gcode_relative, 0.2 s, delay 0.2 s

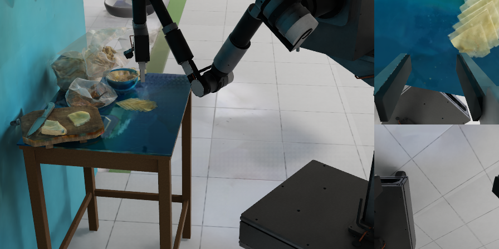R 454 -411 32, -2 0 -100, -1 -100 0, 82. L 546 437 144, 0 -1 -100, 75 -66 0, 33. Base. Head 31 43. Camera -710 1653 895, 58 -66 -47, -75 -66 0

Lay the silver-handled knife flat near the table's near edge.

T2 G91 G1 X22.1 Y39.9 Z0.9 A0.1 B0.0 C11.1 S31.9
